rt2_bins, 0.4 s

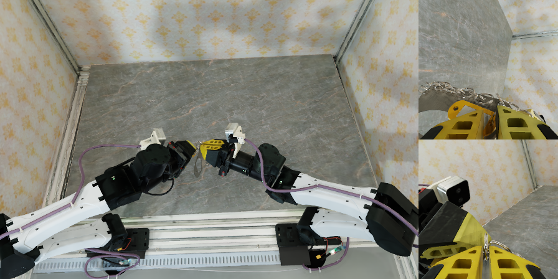R 197 13 261, 44 90 1, 82 -40 -41, 3. L 201 53 246, 68 -58 -45, 21 -44 88, 9. Camera -170 -3 975, 48 0 -88, -3 -100 -2

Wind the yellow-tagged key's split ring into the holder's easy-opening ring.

0 128 128 129 128 128 128 255 129 129 128 128 128 128 232
